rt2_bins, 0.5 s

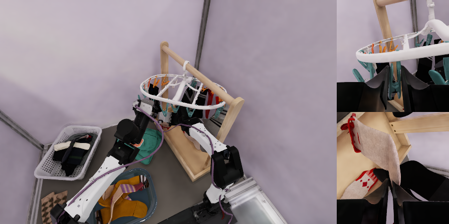R 482 -312 209, 79 13 -60, 60 -37 71, 4. L 410 -155 468, 70 -64 32, -61 -77 -20, 17. Camera -59 -41 916, 63 -26 -73, -38 -92 0

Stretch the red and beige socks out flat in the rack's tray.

0 121 133 123 180 139 82 255 128 128 128 128 128 128 220
